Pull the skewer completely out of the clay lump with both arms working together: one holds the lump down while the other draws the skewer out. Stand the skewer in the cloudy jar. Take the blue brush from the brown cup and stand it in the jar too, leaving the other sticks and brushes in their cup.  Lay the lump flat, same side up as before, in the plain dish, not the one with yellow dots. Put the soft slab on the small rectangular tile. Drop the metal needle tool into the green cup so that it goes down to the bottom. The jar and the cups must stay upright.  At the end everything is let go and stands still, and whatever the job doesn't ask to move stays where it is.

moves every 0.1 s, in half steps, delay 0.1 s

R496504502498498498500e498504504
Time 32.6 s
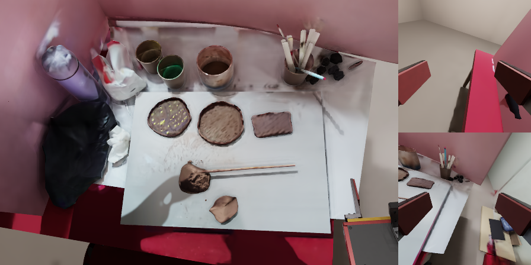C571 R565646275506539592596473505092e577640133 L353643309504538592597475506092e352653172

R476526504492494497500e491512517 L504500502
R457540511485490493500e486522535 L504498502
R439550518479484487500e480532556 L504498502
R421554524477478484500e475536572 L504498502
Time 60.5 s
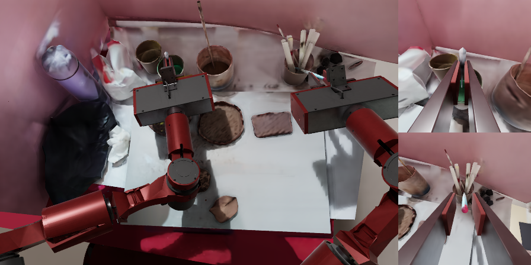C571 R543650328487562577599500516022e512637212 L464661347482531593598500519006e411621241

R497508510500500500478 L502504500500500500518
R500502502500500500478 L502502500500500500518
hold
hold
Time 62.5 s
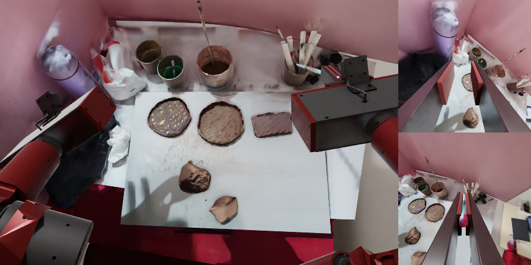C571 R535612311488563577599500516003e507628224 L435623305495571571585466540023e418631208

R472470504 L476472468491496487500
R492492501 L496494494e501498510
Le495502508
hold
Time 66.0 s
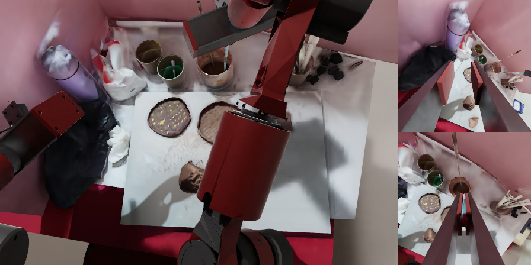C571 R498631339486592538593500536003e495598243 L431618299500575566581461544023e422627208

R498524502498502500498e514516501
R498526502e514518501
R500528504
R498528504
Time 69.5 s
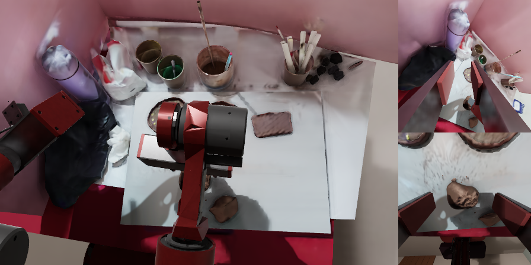C571 R479667283500600501599500483082e483617209 L431618299500575566581461544023e422627208

R498502496
hold
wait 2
R500510500
R500518500
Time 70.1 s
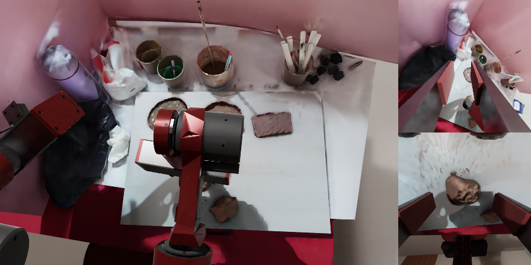C571 R479667282500600500598500481082e482618207 L431618299500575566581461544023e422627208

R500518500
R500516500
R500516500
R500514498
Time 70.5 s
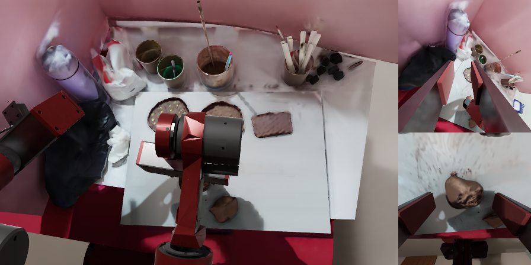C571 R478670282500600501598501482082e483619206 L431618299500575566581461544023e422627208

R500512498
R500512500
R500510500
R500508500
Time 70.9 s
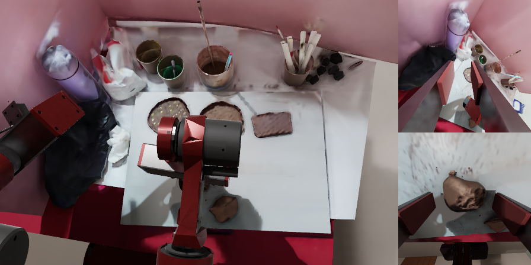C571 R478673282500600501598501482082e483619206 L431618299500575566581461544023e422627208

R500508500
R500508500
R500508500
R500506500
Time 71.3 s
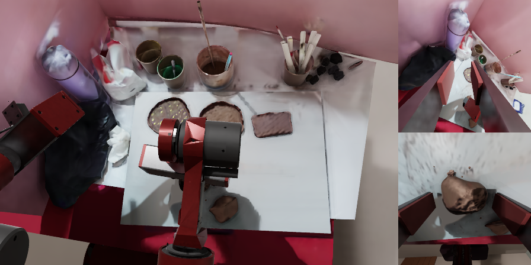C571 R478675282500600501598500482082e483620205 L431618299500575566581461544023e422627208

R500506500
R500508500
R500508500
R500506500
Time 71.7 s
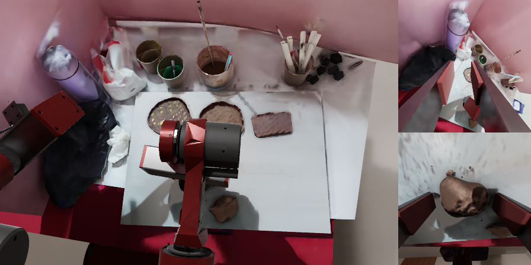C571 R478676282500600501598500482082e484620205 L431618299500575566581461544023e422627208

R500506500
R500508500
R500506500
R500504500
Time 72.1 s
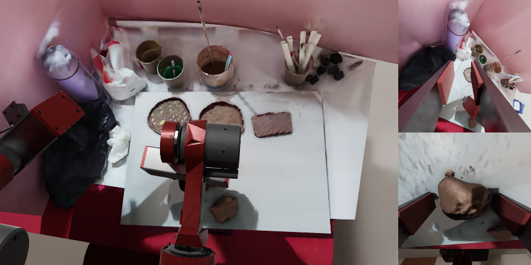C571 R478678282500600501598500482082e484621205 L431618299500575566581461544023e422627208

hold
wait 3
R500502500498502500500
R500504500
R500502500500500500462
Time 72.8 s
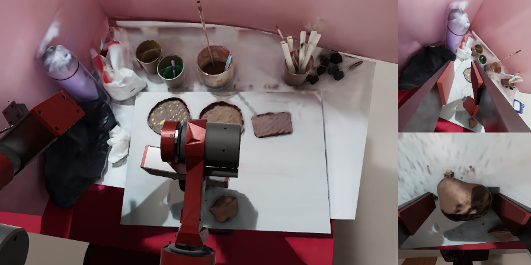C571 R478678282500600500598500481082e484621205 L431618299500575566581461544023e422627208

R500500500500500500462
R496504494498500502481
R500500498500500500481
R500500500500500500481
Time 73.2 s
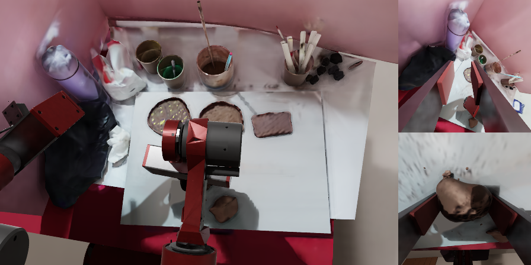C571 R479678282500600500598500480064e484620206 L431618299500575566581461544023e422627208

R498458500
R500414500
R498442500
R498486500
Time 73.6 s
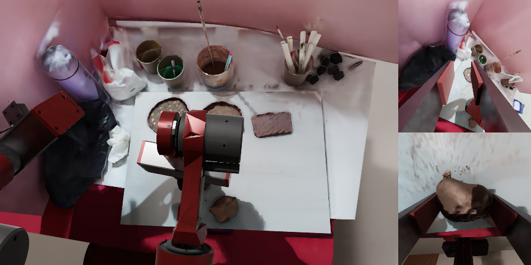C571 R479669281500600500598500480064e483618207 L431618299500575566581461544023e422627208

hold
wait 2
R501504518502494500490e511506513
R506508560506478500490e544518553
R523512603506466500490e581524597
